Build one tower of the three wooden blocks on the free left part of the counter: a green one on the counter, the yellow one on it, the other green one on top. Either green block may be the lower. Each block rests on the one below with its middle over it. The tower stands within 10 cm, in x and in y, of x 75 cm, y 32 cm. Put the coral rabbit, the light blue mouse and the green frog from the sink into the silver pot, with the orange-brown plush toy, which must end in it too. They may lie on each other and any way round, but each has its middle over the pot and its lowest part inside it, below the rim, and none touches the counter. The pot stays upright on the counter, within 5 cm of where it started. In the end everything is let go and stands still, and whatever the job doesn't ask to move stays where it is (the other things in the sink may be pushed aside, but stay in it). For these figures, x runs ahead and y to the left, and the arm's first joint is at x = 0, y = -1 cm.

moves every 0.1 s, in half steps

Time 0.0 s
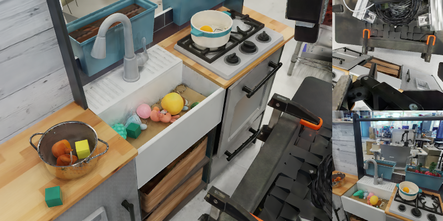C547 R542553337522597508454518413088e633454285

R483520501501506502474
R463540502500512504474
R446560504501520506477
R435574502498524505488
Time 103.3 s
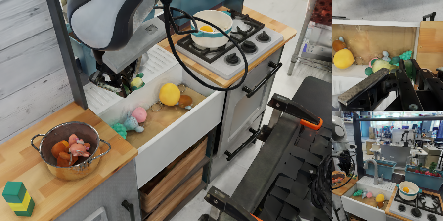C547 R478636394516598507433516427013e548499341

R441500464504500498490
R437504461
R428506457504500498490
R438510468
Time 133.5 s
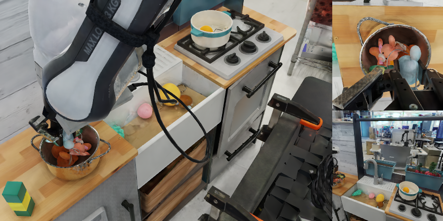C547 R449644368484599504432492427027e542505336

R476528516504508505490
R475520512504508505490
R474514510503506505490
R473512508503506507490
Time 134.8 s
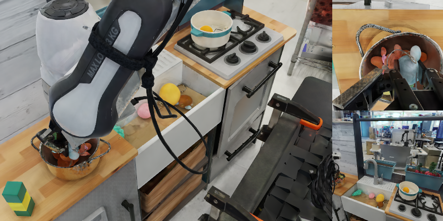C547 R450652368484599504431492428027e541512337

R477490509505506506490
R481492507504506505490
R486496502
R492498502
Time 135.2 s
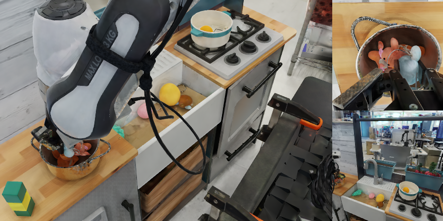C547 R447651369482598506430492429027e540512336

hold
hold
hold
hold
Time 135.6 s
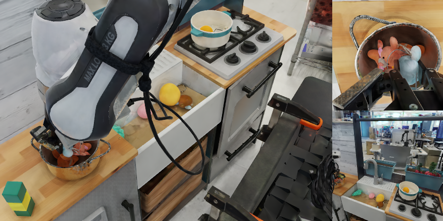C547 R447651369482598507429492430027e540513335

hold
hold
R502500499498500501521
R502500499498500501521
R500500500498498501521
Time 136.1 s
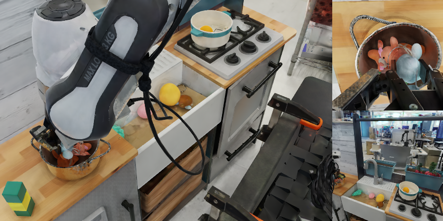C547 R447651369482598507429492430041e540513335

R501500497498498501512
hold
hold
R500500496
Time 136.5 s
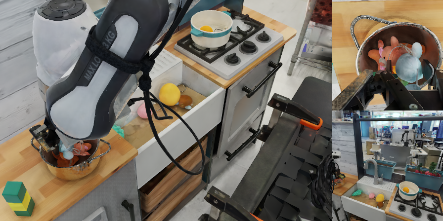C547 R447651369482598506429492430048e540513336

hold
hold
hold
hold
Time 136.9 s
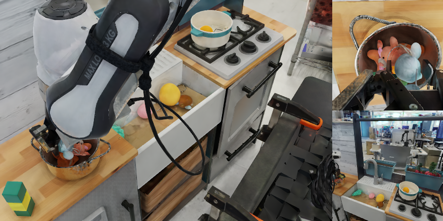C547 R447651369482598506429491430048e540513336

hold
R502476499
R504452498
R513412498
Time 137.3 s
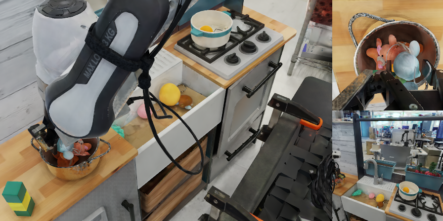C547 R446650369481598506430491429048e541511336

R523376498
R563364501
R599366504
R623392501498500492500
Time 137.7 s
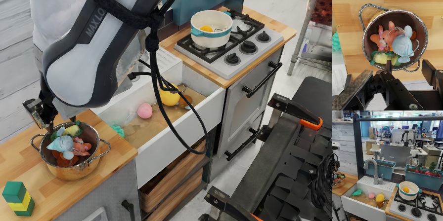C547 R449634372479598507430490429048e545499336

R623418499498500492500
R608440495499500494500
R589454491
R568464490
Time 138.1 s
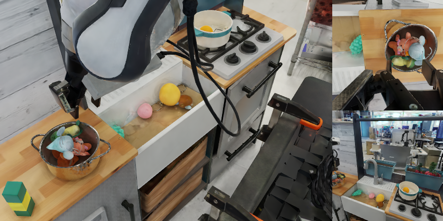C547 R462627373481598507430491429048e552487336

R556468491
R546468494
R539470494
R536472496
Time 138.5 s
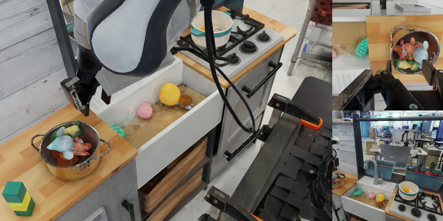C547 R466625373482598507430492429048e555484336

R534472497
R534474497
R534474497
R527476496
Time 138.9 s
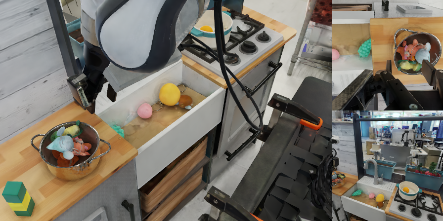C547 R469623374482598507430492429048e557482336

R522478496
R517480494
R513482496
R513484496
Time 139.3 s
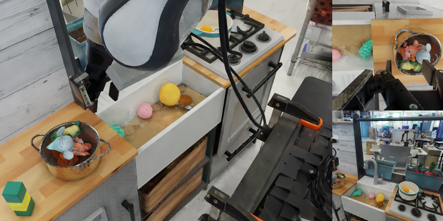C547 R470623373482598507430492429048e558481336

R513484496
R512486497
R509488496
R505494497
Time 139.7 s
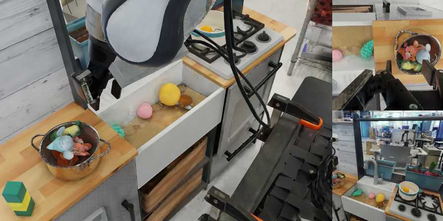C547 R472621373482598507430492429048e559479335

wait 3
R496502502
R496502502
R496502502
R496502502
R496502502
R496502502
R496502502
R496502502
R496502502
R496502502
R498502501
R498504501
R498504501
R500504500
R500504500
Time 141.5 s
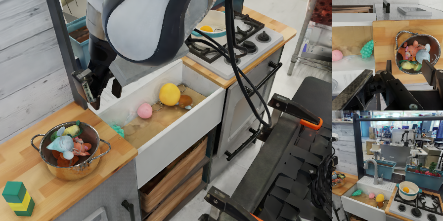C547 R472620373482598507430492429048e559479335

hold
hold
hold
hold
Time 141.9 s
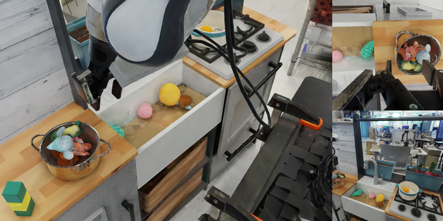C547 R472621373482598506430492429048e559479335

hold
hold
hold
hold
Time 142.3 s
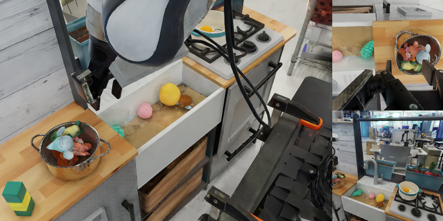C547 R472621373482598506430492429048e559479335

hold
hold
hold
hold
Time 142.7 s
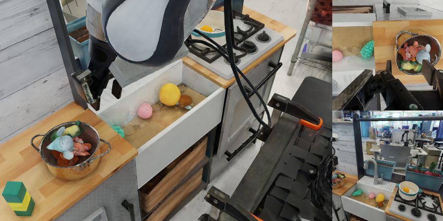C547 R472621373482598506430492429048e559479335

done
